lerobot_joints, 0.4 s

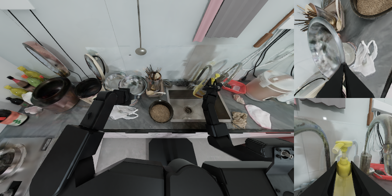R joints -20 -1 10 -90 8 -29 7, 679 -222 236, 91 -32 27, -33 -94 -1, 35. L joints 92 -84 -87 100 23 -60 -20, 513 440 264, 53 -14 -84, -84 5 -54, 3. Torso joints 60. Base. Camera 216 314 756, 50 1 -87, 0 -100 -1
{"right_j1.pos": -19.7, "right_j2.pos": -0.8, "right_j3.pos": 10.1, "right_j4.pos": -90.4, "right_j5.pos": 7.9, "right_j6.pos": -28.5, "right_j7.pos": 7.0, "right_grip.pos": 35, "left_j1.pos": 92.4, "left_j2.pos": -84.5, "left_j3.pos": -86.6, "left_j4.pos": 100.2, "left_j5.pos": 23.1, "left_j6.pos": -60.5, "left_j7.pos": -20.0, "left_grip.pos": 3, "t1.pos": 60.0, "forward.pos": 0.0, "left.pos": 0.0, "turn_left.pos": 0.0}

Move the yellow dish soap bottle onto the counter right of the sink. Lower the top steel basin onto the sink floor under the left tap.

{"right_j1.pos": -12.3, "right_j2.pos": 0.2, "right_j3.pos": 12.0, "right_j4.pos": -101.2, "right_j5.pos": 9.7, "right_j6.pos": -28.4, "right_j7.pos": 11.3, "right_grip.pos": 21, "left_j1.pos": 92.1, "left_j2.pos": -84.5, "left_j3.pos": -87.5, "left_j4.pos": 107.1, "left_j5.pos": 33.2, "left_j6.pos": -54.8, "left_j7.pos": -32.8, "left_grip.pos": 0, "t1.pos": 60.0, "forward.pos": 0.0, "left.pos": 0.0, "turn_left.pos": 0.0}
